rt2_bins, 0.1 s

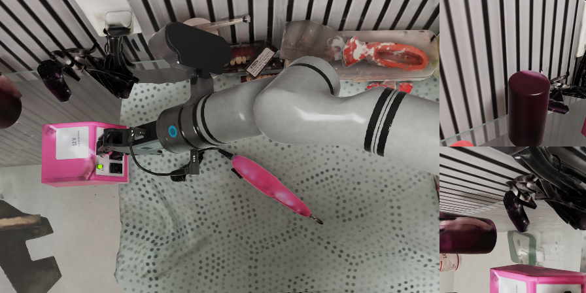R 281 187 55, -2 74 -68, 2 -68 -74, 17. L 241 409 97, 75 -34 -57, -40 -92 1, 66. Camera 149 -2 733, 20 5 -98, 1 -100 -5

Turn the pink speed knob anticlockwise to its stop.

0 128 128 128 128 127 130 209 128 128 128 128 128 128 0
